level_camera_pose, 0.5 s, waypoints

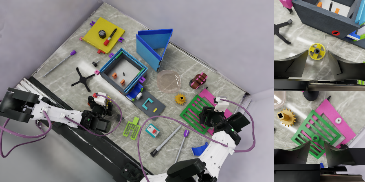R 372 819 75, 0 79 61, 100 2 -2, 55. L -181 849 157, 26 50 83, 96 -1 -30, 76. Camera 883, 0 97 25, 100 0 0
R593705269500579561600502498055 L455712289526550583596499470076

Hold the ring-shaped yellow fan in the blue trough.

R593705269500579561600502498056 L454714290525552582595500470075
